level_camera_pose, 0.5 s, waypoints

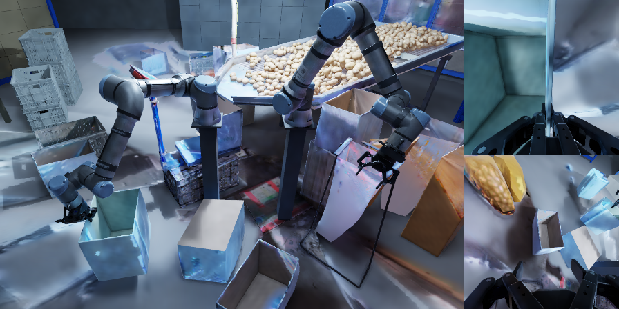R 535 735 861, -52 82 -24, -76 -32 56, 87. L -702 1058 952, 3 97 25, -98 7 -17, 10. Camera 1517, 0 57 82, 100 0 0
R634684465448582476424468556087 L324764488503597525402507483010

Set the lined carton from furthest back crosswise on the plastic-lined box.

L348740461499597524405507469000
